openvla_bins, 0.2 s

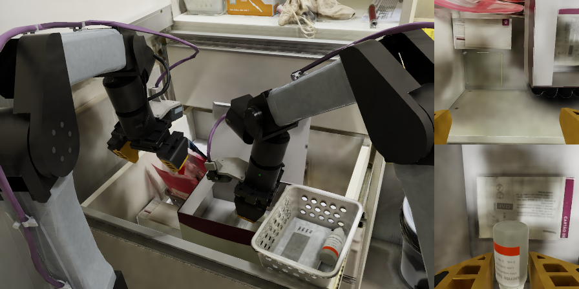R 66 131 738, -15 79 60, 41 -50 76, 22. L -118 31 711, 17 71 68, 90 16 -39, 82. Camera 239, -9 -84 -54

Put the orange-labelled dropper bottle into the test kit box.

129 135 132 128 128 126 98 128 128 128 128 128 128 223
